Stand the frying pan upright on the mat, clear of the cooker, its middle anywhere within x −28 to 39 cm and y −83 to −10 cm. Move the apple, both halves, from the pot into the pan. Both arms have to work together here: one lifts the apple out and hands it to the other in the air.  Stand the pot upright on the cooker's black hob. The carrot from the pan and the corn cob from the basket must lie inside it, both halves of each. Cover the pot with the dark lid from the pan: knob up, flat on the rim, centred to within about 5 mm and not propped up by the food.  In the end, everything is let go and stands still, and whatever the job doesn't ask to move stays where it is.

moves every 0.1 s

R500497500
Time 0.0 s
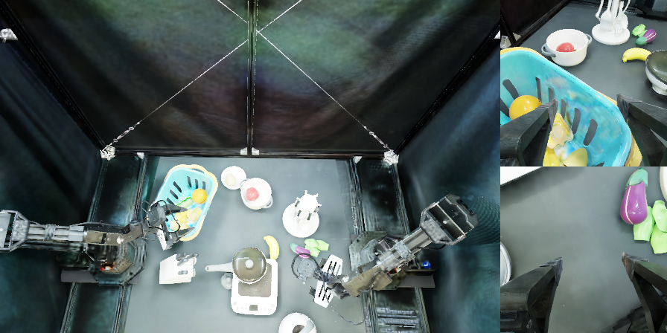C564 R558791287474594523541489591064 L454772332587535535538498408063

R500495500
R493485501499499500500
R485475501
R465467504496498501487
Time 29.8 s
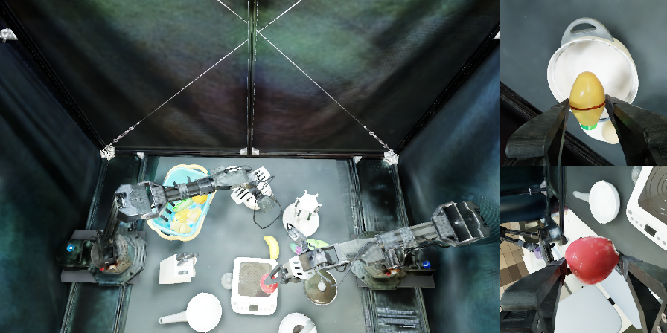C564 R518753278419554479552584514053 L511788365521596519426529440036

L501496501
L501496500
L500497500
L501497500
L499498500
L499498500
L499498500
L500498500
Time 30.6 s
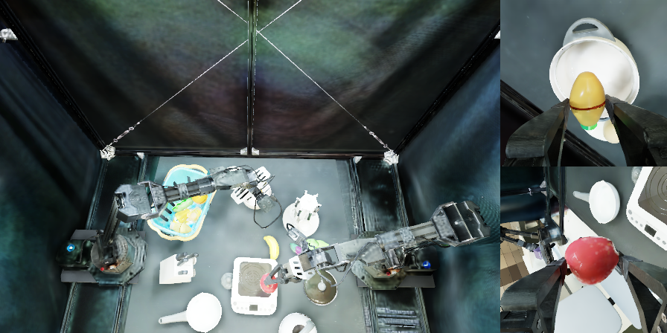C564 R518753278419554479552584514053 L511788365522596519426529440036

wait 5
L501506503
L502512504
L504521507
L506532509
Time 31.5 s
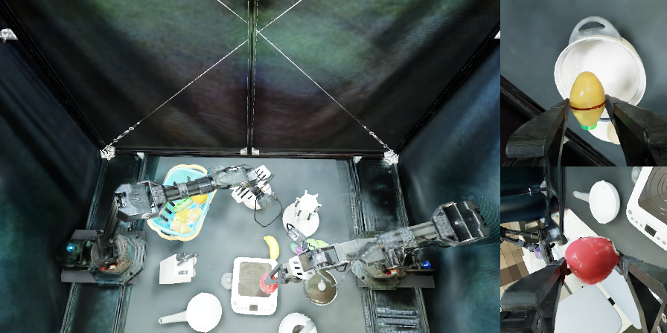C564 R518753278419554479552584514053 L512789367524595520426531440036

L506538508
L506537506
L506533504
L506530504
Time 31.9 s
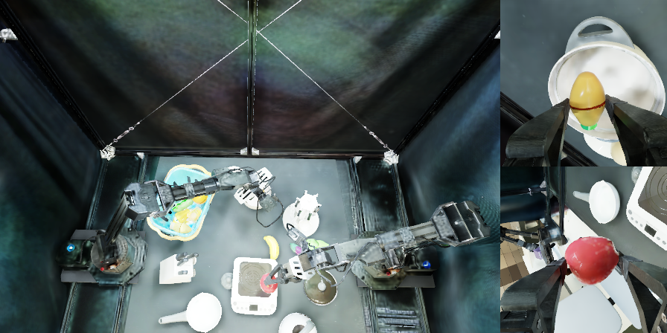C564 R518753278419554479552584514053 L514798369523595520426531440036

L505526503
L503522503
L502515502
L501513500
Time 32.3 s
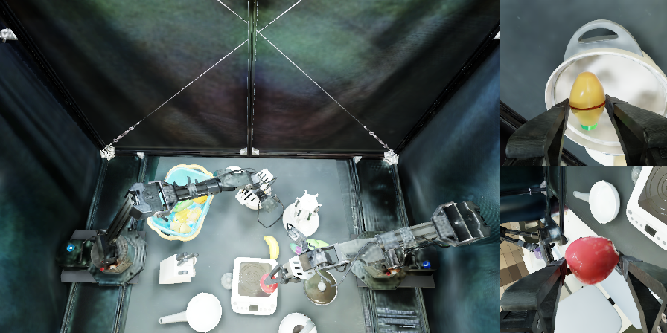C564 R518753278419554479552584514053 L515801369523595520426531440036

L501511500
L500511500
L500511500
L500511500
L500508500499500501514
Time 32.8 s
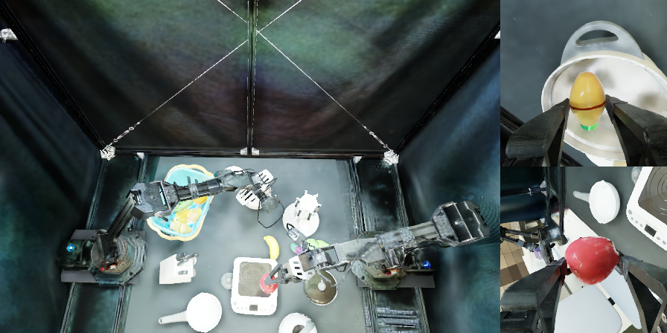C564 R518753278419554479552584514053 L515803369522595519426530440038

L500505500499500500508
hold
hold
L499502500
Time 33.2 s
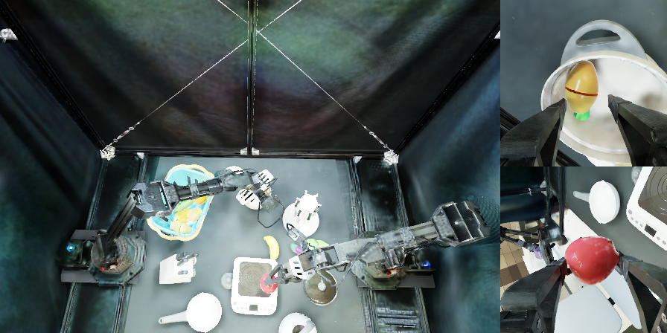C564 R518753278419554479552584514053 L515804370523595519426530440044

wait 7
L499498499
L498495499
L496487497
L494478495
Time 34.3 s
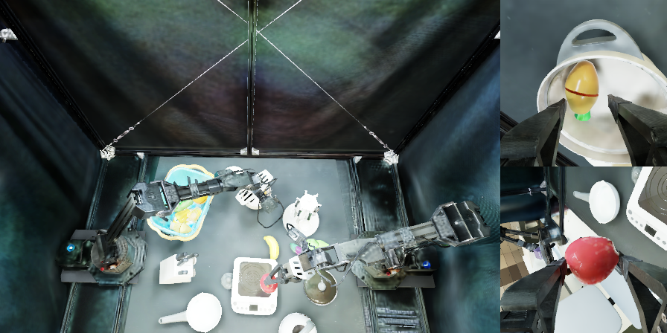C564 R518753278419554479552584514053 L514804369521596518426528439044

L492461491499499498500
L490448488499499497500
L487439480495497494500
L485435473493496491500
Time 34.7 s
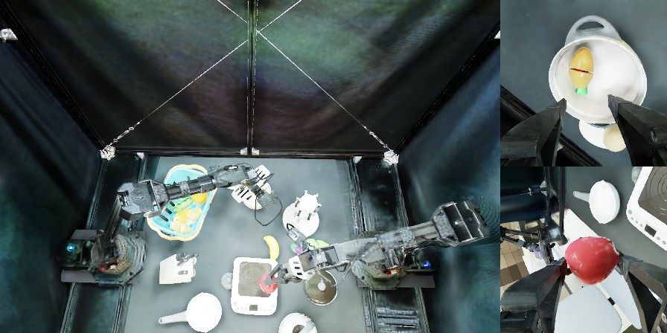C564 R518753278419554479552584514053 L511788366524596515429529436044

L484434462489493488519
L484437454486491486519
L486444443484491485511
L487448435484492484500
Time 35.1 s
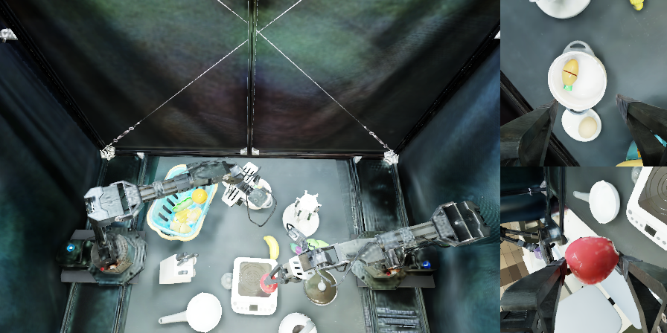C564 R518753278419554479552584514053 L505768352539592504442528424062

L489455430483492484500
L490459426483492484500
L491465426483492485500
L492469424484492485500
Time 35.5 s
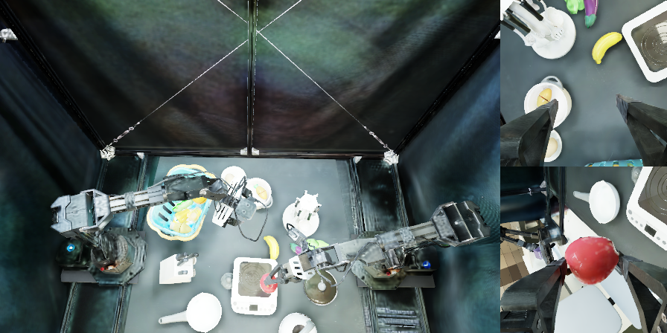C564 R518753278419554479552584514053 L502753328556583492456521412062

L494474423484492485500
L496477422484492485500
L500484423484492485500
L504488424485492485500
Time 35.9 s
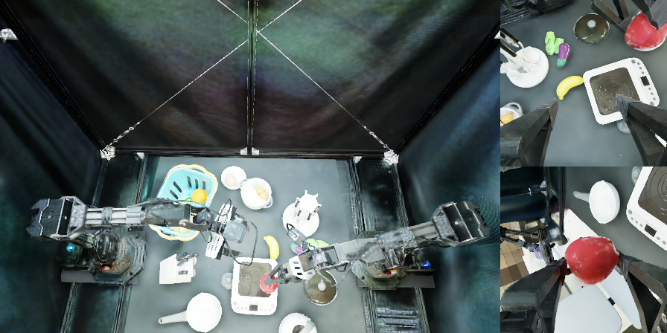C564 R518753278419554479552584514053 L502745302571568484471508404062

L509495433488494487500
L512500441490496489500
L511505460494498493500
L510511474498499497500
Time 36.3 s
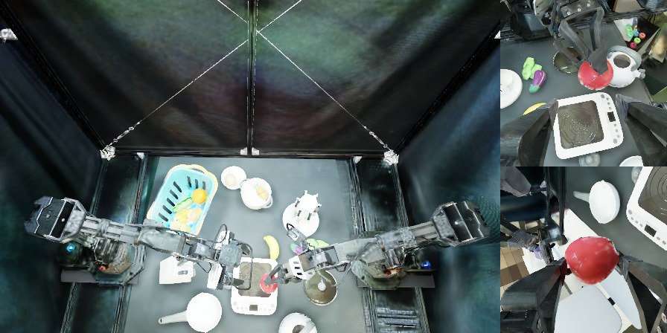C564 R518753278419554479552584514053 L505742285581556481479498402062

L506512488
L503511493
L501509495
L501509496
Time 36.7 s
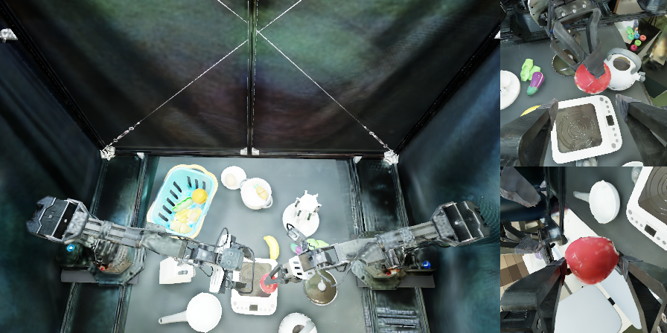C564 R518753278419554479552584514053 L506743283581555482480499402062

L500508495
L500508496
L500507496
L500505498
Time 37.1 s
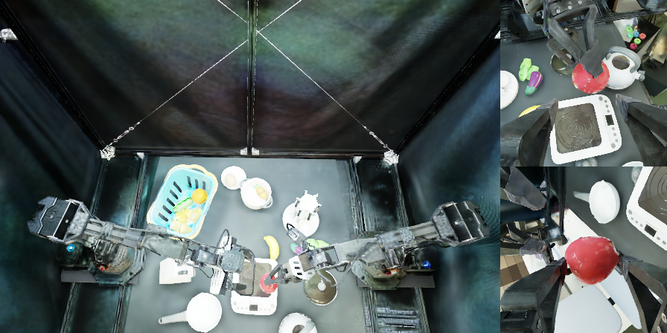C564 R518753278419554479552584514053 L507744282581556482479499402062

L500503499
L500502499
hold
hold
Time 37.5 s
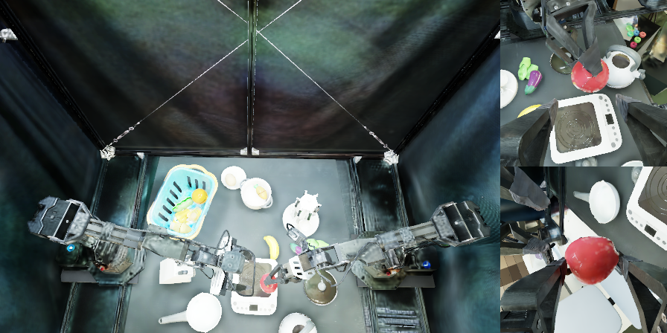C564 R518753278419554479552584514053 L507745282581556482479499402062

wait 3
L505505497
L512508494500501500500
L520511491
L526509490
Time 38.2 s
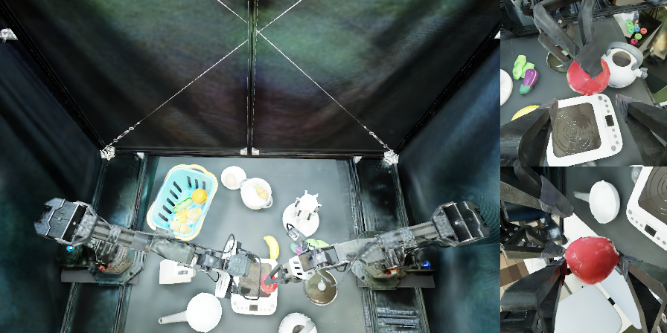C564 R518753278419554479552584514053 L510751280579558482478499402062

L526506491
L524504493
L518500496
L514498498
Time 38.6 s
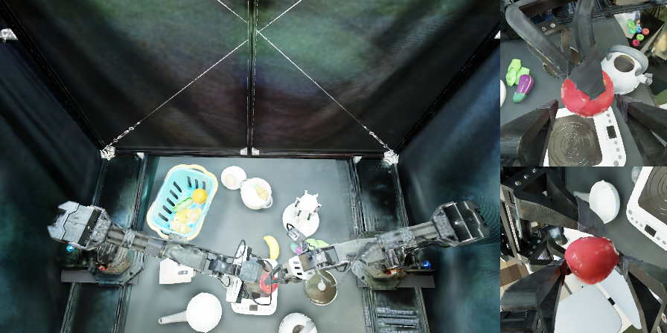C564 R518753278419554479552584514053 L517755278579558481478499403062

L509494498
L506491499
L504490500
L504490500
L504490500
